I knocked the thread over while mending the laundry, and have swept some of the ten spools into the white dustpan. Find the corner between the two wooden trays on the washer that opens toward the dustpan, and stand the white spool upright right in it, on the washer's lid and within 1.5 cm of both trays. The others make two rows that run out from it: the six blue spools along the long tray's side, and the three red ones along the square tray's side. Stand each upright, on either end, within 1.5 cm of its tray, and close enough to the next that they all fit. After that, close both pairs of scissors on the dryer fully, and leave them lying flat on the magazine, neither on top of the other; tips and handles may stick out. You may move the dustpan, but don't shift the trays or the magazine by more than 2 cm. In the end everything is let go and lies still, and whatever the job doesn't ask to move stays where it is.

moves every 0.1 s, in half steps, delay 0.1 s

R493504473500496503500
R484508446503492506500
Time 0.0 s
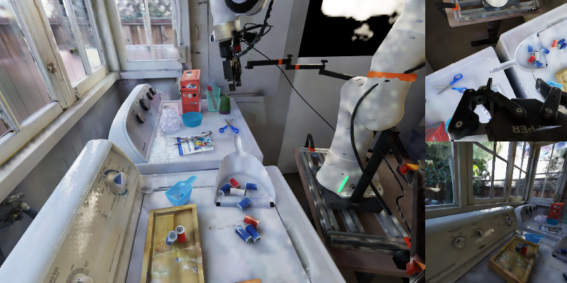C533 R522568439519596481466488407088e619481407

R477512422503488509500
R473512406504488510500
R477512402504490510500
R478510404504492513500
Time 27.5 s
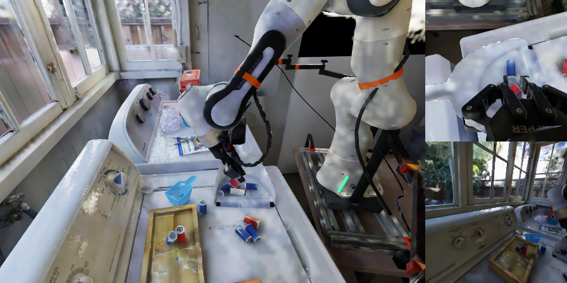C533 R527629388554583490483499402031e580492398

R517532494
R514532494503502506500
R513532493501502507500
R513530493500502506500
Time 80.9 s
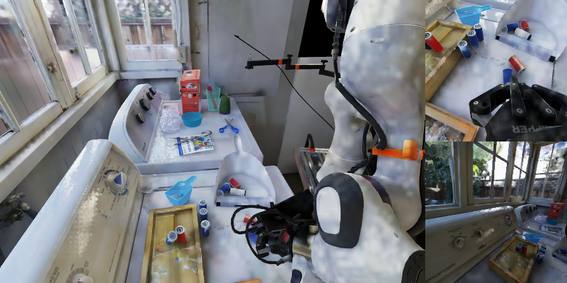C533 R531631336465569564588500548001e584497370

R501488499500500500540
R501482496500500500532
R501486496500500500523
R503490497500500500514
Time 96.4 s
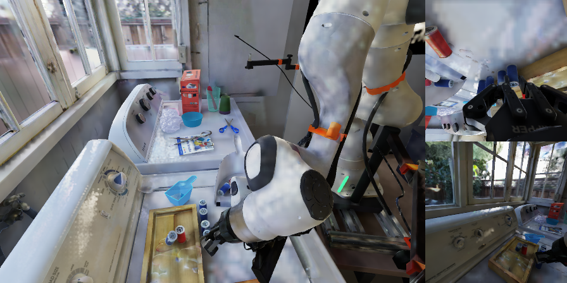C533 R495630333453582533442500418026e582496376

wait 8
R500496500
R501492499
R504486496
R506478494
R510464493
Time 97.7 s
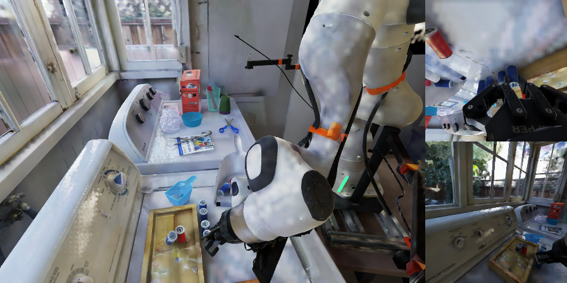C533 R496630333453582533443500418027e582495376

R514450492
R516446493513490493500
R516446496528480486500
R509452494537472481524
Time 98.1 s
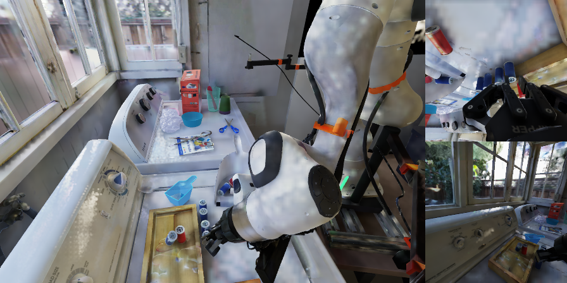C533 R496625331453582533444501417027e584494377

R499458490541470476524
R489464486541468474522
R482470484541468471512
R478478480538468468500
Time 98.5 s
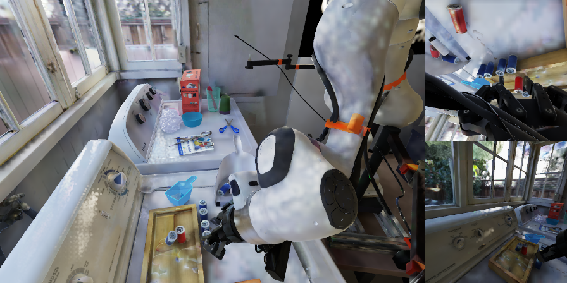C533 R497619330454579541458522412049e586494376

R473486479539468465500
R472490477537468464500
R471490476536468462500
R471492476534470461500
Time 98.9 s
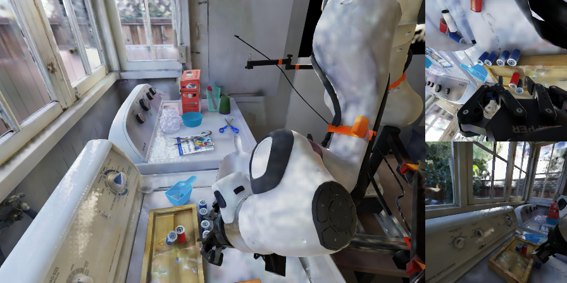C533 R493616328457577548478542412050e583496373

R468492476534470461500
R468494476532470458500
R468496476530470456500
R468496476529470455500
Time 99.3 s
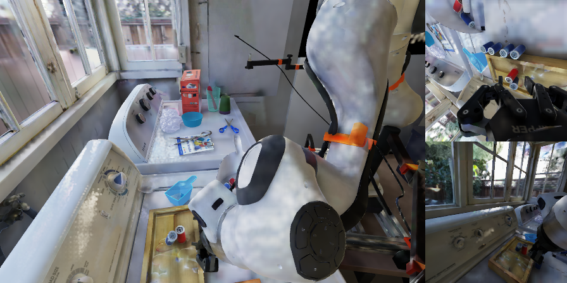C533 R489613326462575554500558419050e579500370

R466498477527470454500
R466498477524470451500
R468500478523472449500
R466502480522472448500
